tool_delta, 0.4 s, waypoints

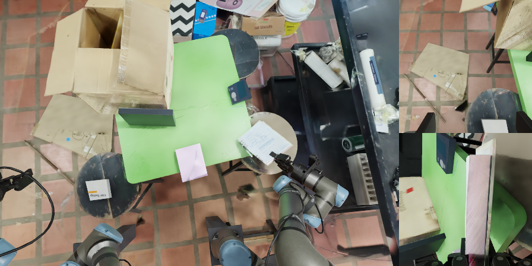R 385 1108 131, -63 51 58, 33 86 -40, 20. L -534 809 37, -6 88 47, 99 0 12, 87. Camera 1270, 5 98 21, 100 -5 0

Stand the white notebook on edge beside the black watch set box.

R418371604481455475481 L500500500500500500501
